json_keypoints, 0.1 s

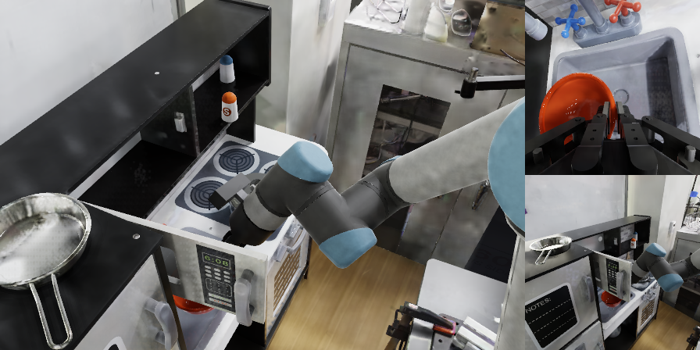R 559 8 67, 48 28 -83, -5 -94 -35, 8. Camera 279 425 772, 29 -66 -70, -91 -41 0
{"arm": {"points": [501.7, -25.5, 166.9, 560.2, 20.9, 72.0, 558.8, -4.9, 62.5]}}

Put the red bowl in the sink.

{"arm": {"points": [510.6, -25.6, 159.8, 569.0, 17.2, 63.6, 568.0, -1.7, 56.6]}}
